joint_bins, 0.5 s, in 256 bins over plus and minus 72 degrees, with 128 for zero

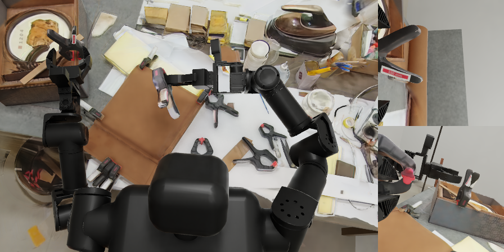R joints -61 -32 52 -85 -132 55 -7, 471 86 257, 4 97 -23, 35 -23 -91, 22. L joints -5 21 16 -117 21 29 3, 594 430 260, 99 16 5, 16 -99 -4, 94. Camera -37 5 1167, 36 0 -93, 4 -100 1

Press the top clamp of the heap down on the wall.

128 128 128 128 128 128 128 0 125 130 129 129 134 135 132 254
